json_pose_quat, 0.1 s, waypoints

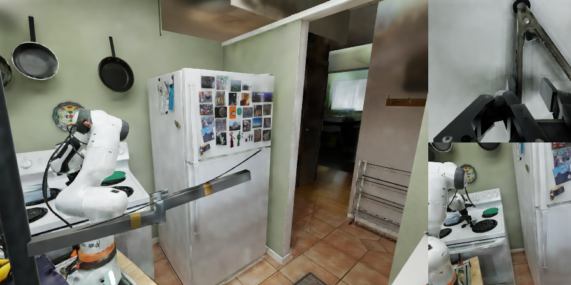R 146 601 20, 18 7 -98, 54 -84 4, 35. Camera -257 -764 587, 77 60 -20, 62 -79 0
{"arm": {"position": [0.146, 0.601, 0.020], "rotation": [0.009, -0.954, -0.283, -0.097], "gripper": 0.035}}

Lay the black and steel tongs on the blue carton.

{"arm": {"position": [0.143, 0.609, 0.018], "rotation": [0.024, -0.959, -0.263, -0.100], "gripper": 0.036}}
